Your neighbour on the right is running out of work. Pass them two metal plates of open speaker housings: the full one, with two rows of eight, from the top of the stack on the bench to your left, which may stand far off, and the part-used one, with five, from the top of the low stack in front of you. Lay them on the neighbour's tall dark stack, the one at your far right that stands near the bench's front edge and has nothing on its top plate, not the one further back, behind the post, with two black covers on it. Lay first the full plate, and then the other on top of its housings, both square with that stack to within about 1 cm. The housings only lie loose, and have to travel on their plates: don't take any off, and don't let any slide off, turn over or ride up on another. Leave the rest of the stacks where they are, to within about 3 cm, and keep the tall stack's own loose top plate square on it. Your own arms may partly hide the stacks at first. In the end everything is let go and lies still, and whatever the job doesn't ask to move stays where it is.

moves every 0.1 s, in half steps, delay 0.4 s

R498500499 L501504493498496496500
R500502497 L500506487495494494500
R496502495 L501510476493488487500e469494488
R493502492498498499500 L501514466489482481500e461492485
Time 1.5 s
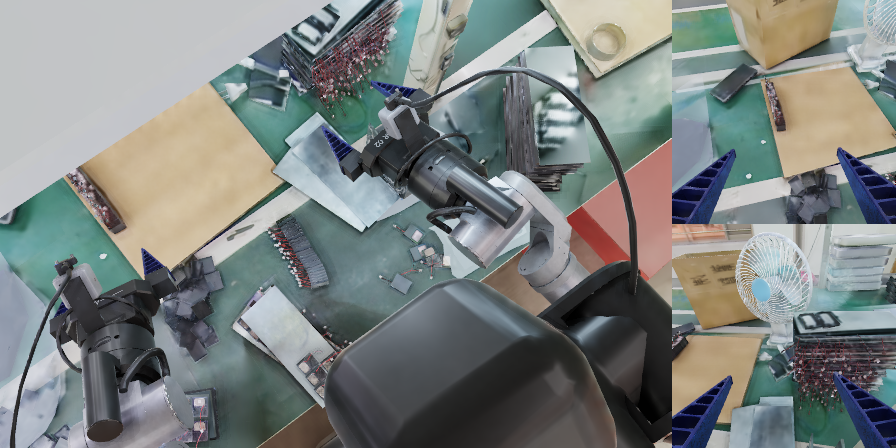C578 R507726342431526568571503571104e603717251 L422727280464557574590499544103e474723186

R491502488e505498509 L505520458486482479500
R489502489 L505520458487480477500
R487504485500498497500 L503520457487476477500e467490500
R487504485498496496500 L503520457486476476500e457488494
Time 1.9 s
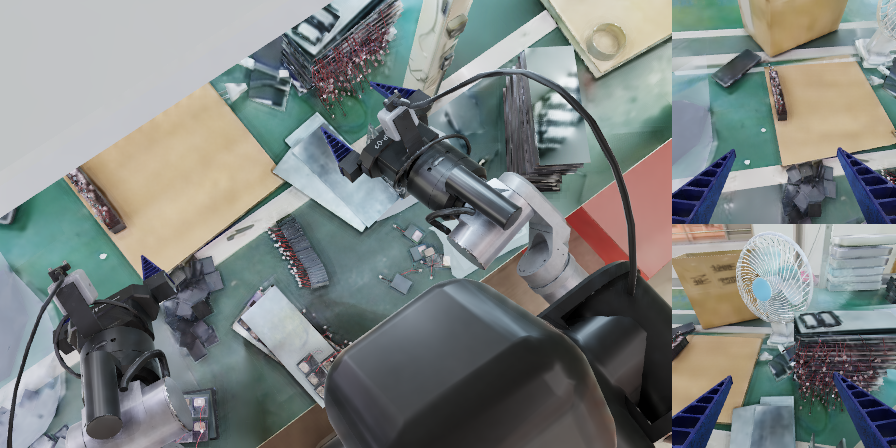C578 R507726341431527568571503571104e603717250 L422729276464563569586493551103e471723186

R484502482 L504520455484480478500
R482504481500496497500 L502520456486478476500
R478506476e498500506 L503522457486478476500e399450441
R480506474498496496500e499500507 L498524450483480479500
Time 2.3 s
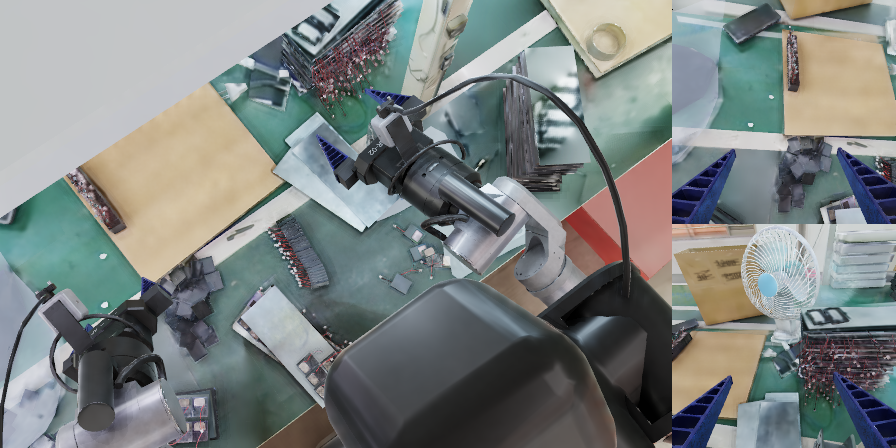C578 R505727339431528567570502571104e603717251 L423734266467576556574485565103e465721185

R477508472496494495500 L502524451483480476500
R477504474497496498500 L504524452484478475500e441452465
R477504474498496499500 L501524453484478478500
R478506473498496496500 L501526453484478478500
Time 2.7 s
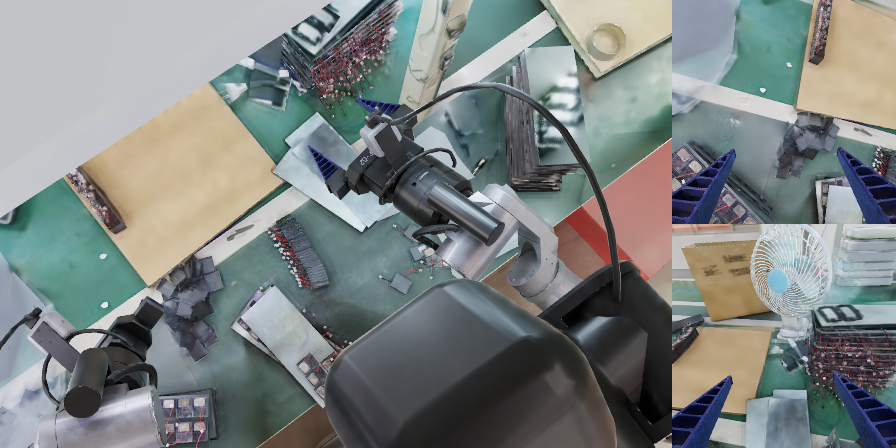C578 R501728334430530565568501573104e601717251 L424739257474587542559480578103e451715179

R481506475e497502513 L502524451484478475500e471466475
R480502477498496499500e502500517 L501524450484478475500e473466476
R483506479500494497500 L501524450483478476500
R485504483500496497500 L502524451483476476500
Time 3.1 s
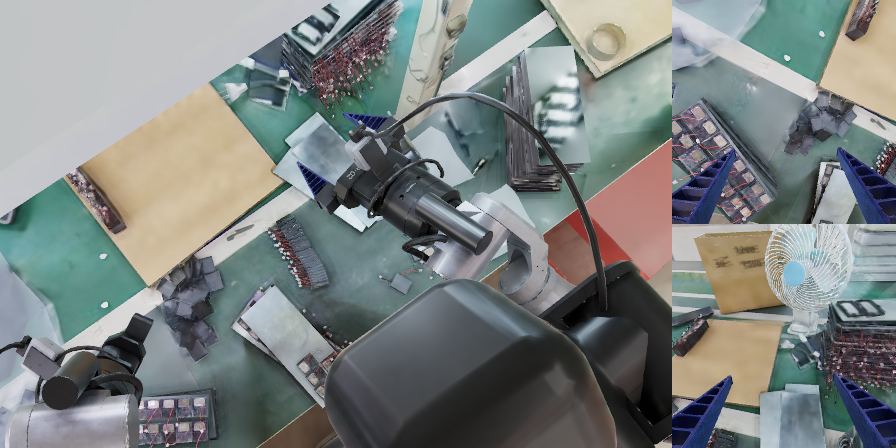C578 R497730329429534562566501575104e599718251 L426744247485595528542480589103e441706173

R487504485 L503524454484476475500
R487502487498498499500 L503524454486478476500
R493504492e506498522 L501514470491486485500e484472478
R495500496e509496525 L500512474491488488500e482466478
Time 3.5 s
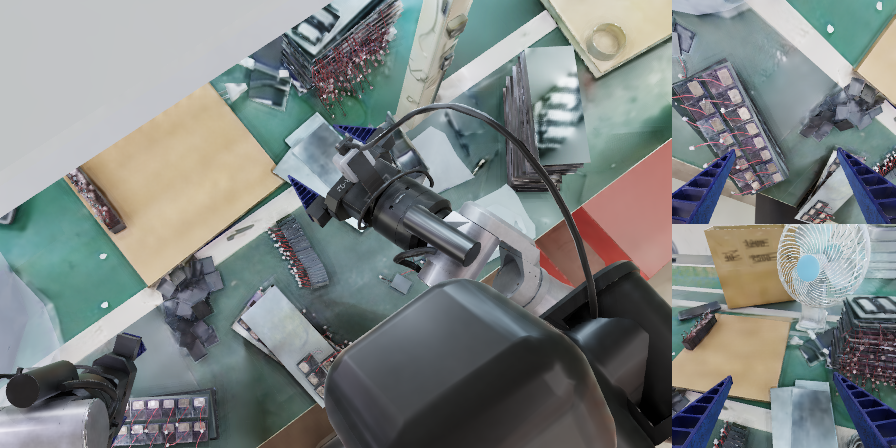C578 R493731325428536560564500577104e599719252 L427749237500599515523485596103e437701169

R496502495 L501514473491488488500
R496502495 L502514474491488488500
R497502498 L502510478493490489500e485474486
L501504488496494495500e479464484
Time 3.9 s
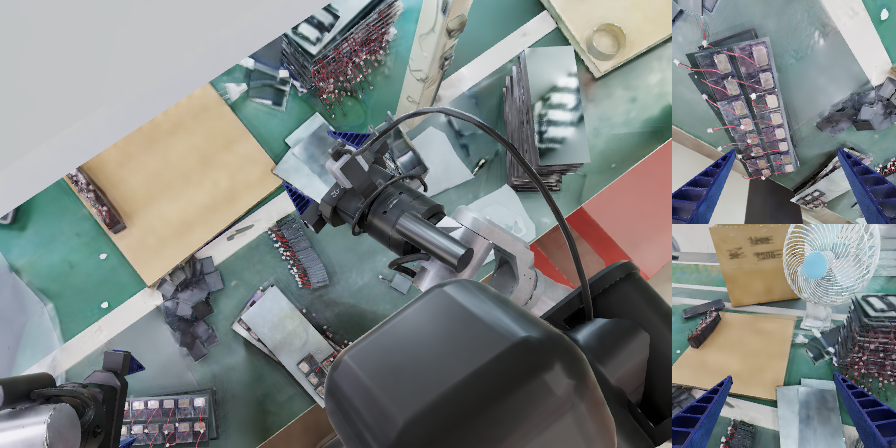C578 R491731323428536559563500577104e598719253 L428753230512599508508491599103e435698165

R498502499498500499500e503498515 L498506486495496496500
Re505498516 L503506487495496494500
R498500499 L501506488495494494500e486472492
L501506488496494495500e481464488
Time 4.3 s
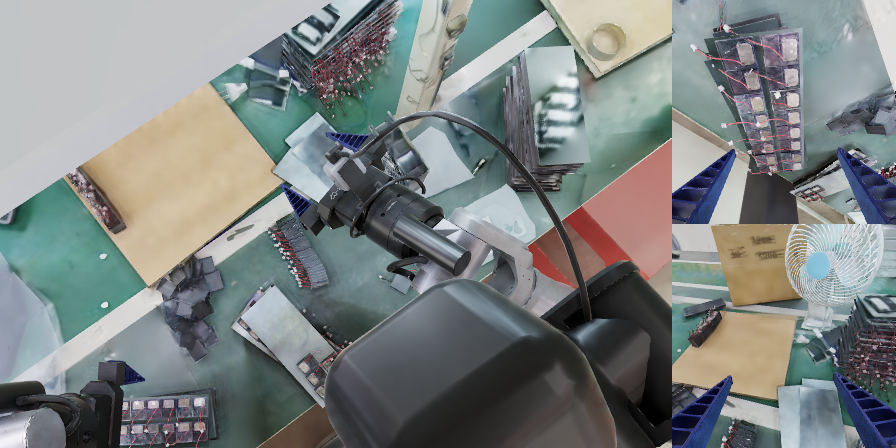C578 R491731322428536559563500578104e598719254 L428755226519598505500495600103e433693163

L498506486495496496500
R500502497 L503506487496496495500
L501502493e492482497
Re504498511 Le491482498
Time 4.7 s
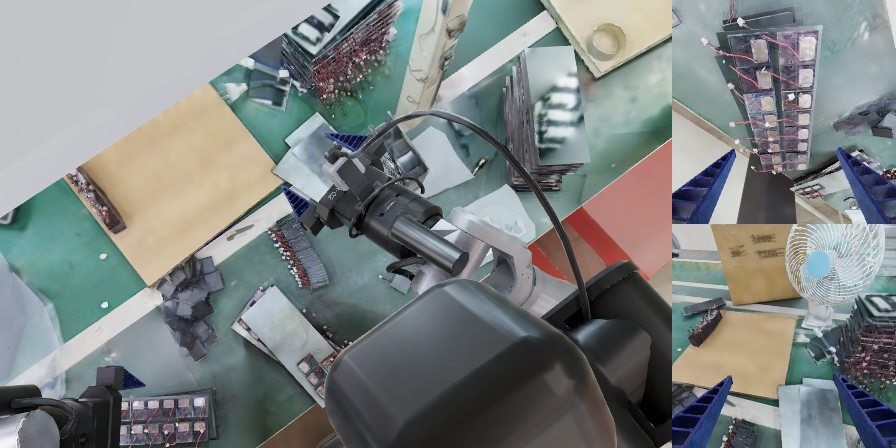C578 R491732322428537559563500578104e599719256 L429756224523597503497498600103e431689161

Re504498511
hold
hold
hold
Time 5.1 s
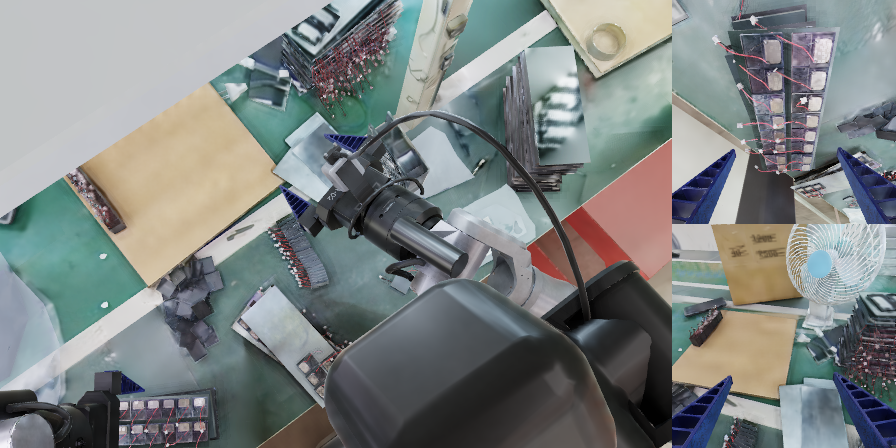C578 R490732321428537559563500578104e599719256 L429757222526597502495500600103e429686160

L502512501500500500489
L503522502500500500489
L503522502498500499494
L502514501e490486503
L500512500e490480500
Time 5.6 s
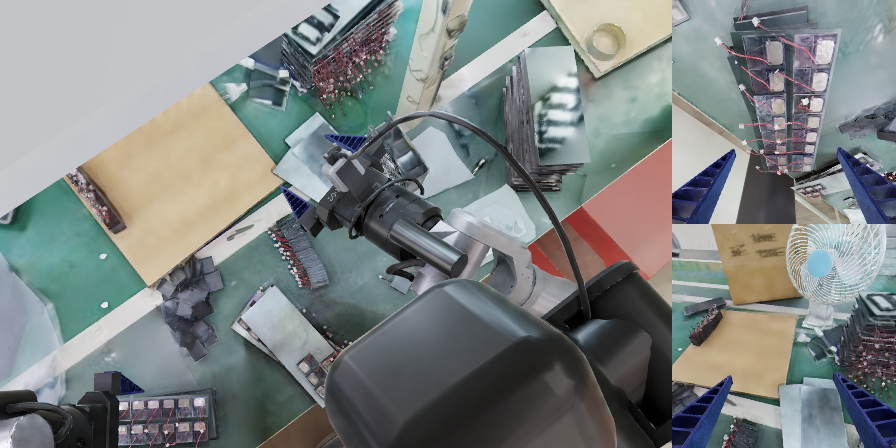C578 R490732321428537559563500578104e599718257 L429757222526597501495500600101e429685160

L500512497
L503512500
L499512502
L499512502
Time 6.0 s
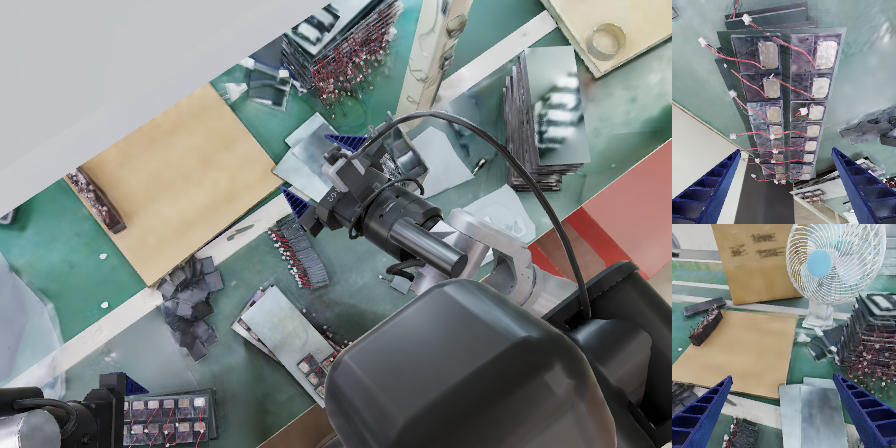C578 R490732321428537559563500578104e599718257 L429761222526597501494500600093e429685161

L500510500
L500506500
hold
hold
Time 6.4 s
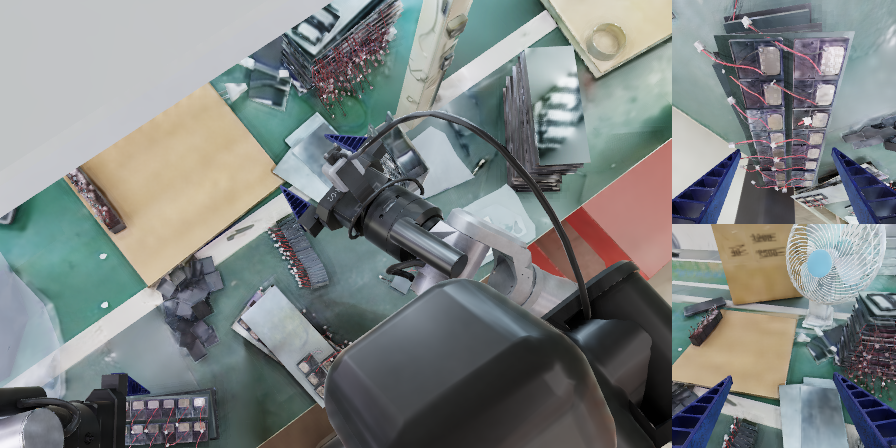C578 R490732321428537559563500578104e599718257 L429763222526597501494501600093e429685161

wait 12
L500500500500500500478
L500500500500500500478
L500498500500500500489
L500494500500500500492
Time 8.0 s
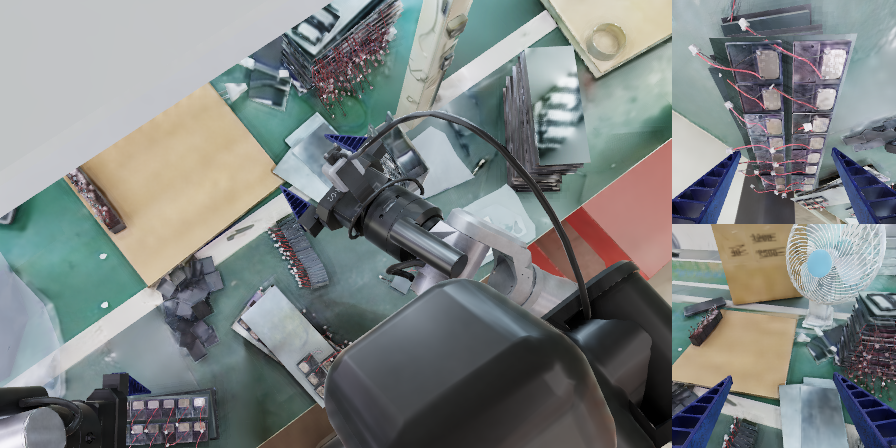C578 R490732321428537559563500578104e599718257 L429764222526597501494501600093e429686162

L500492500500500500492
L500490500500500500492
L500492500e495486496
L500496500e495486496
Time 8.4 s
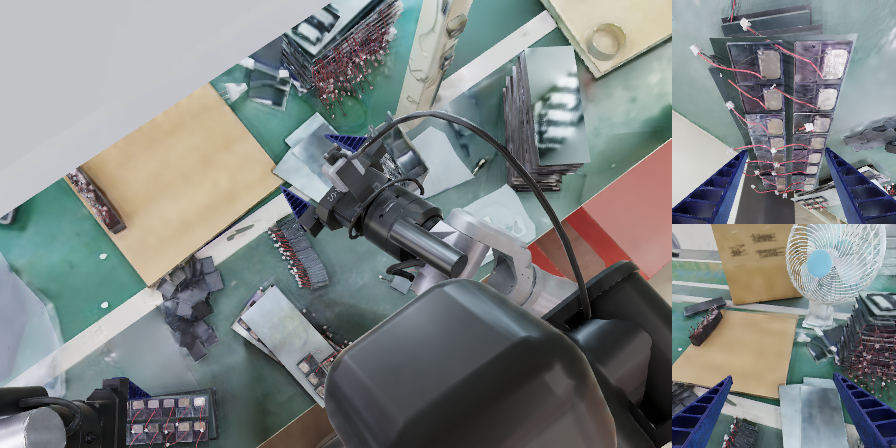C578 R490732321428537559563500578104e599718257 L429764222526597501494501600079e429685162

hold
hold
hold
hold
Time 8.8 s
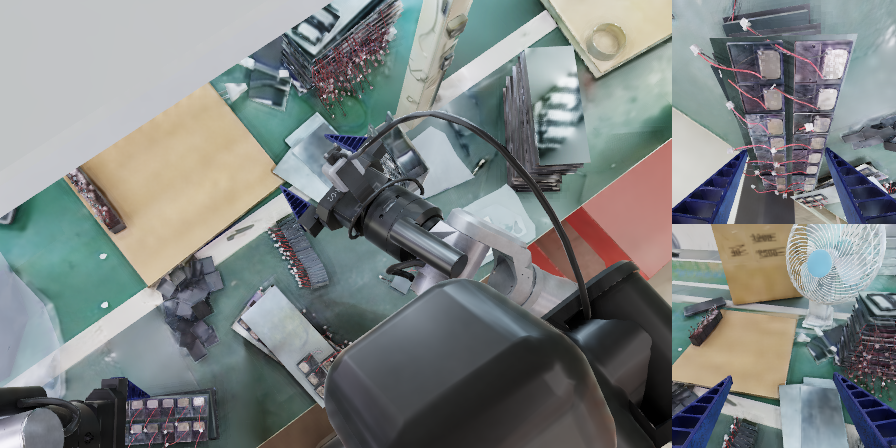C578 R490732321428537559563500578104e599718257 L429763222526597501494501600079e428684161

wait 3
R503500500495502496500 L500494500500500500507
R507500498492504494500 L500488500
R511494493486508492500 L503478502
R517496491480510487500 L506470505500498500500
R517490491475512486500e450510542 L518470522502494501500
R521492493474514485500e441506553 L530472533502492501500
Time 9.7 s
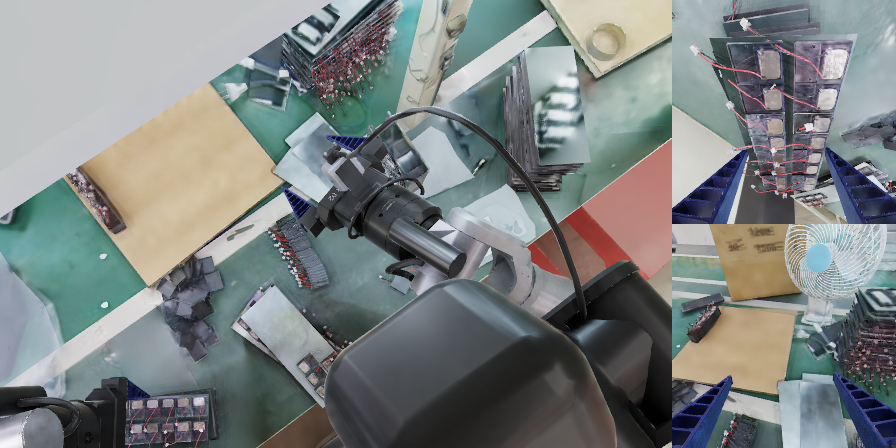C578 R491733321430540558564500577104e598719258 L429762222526597501494501600080e428683161

R519490492474514485500 L541480545500492500500
R519492489472516483500 L546486548500490500500e491506528
R517490491472516483500e431488563 L548488550503490500500e492504529
R519494492472514483500e509406700 L544486547500490500500
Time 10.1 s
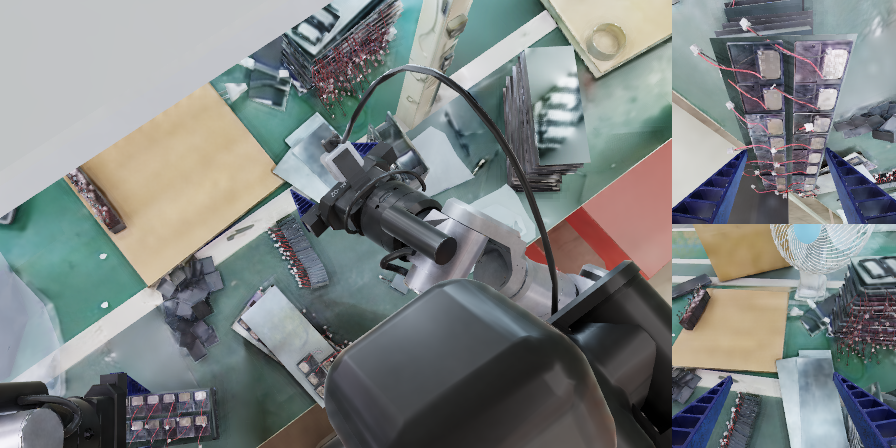C578 R496733319440558556571505571104e590720263 L432756225526597502490501600080e427682162

R524494496476514482500 L546488548500490500500
R538498499475516473500e521330704 L546488551502492501500
R543496500472520471500e496352639 L546488548500490500500
R533492503476518476500e485400575 L546488548500490500500e494506543
